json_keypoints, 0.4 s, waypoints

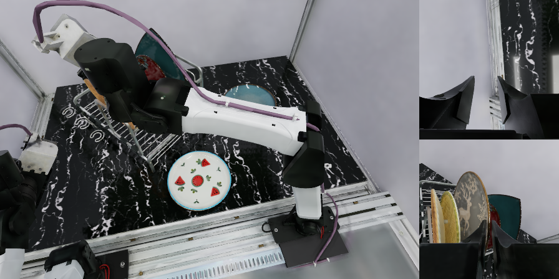R 339 111 400, 97 25 -6, 24 -80 54, 5. L 186 412 200, 72 43 -54, -7 -74 -67, 36. Camera -120 2 716, 56 -11 -82, -20 -98 0
{"right": {"points": [223.1, 80.8, 407.1, 336.0, 120.8, 393.3, 342.0, 100.9, 406.8]}, "left": {"points": [99.2, 360.4, 264.4, 184.1, 391.6, 180.8, 187.8, 432.5, 218.3]}}

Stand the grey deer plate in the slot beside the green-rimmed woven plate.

{"right": {"points": [206.1, 82.0, 409.3, 319.3, 122.2, 400.6, 324.1, 106.3, 411.7]}, "left": {"points": [99.1, 360.5, 264.5, 184.1, 391.4, 180.9, 187.9, 432.3, 218.3]}}
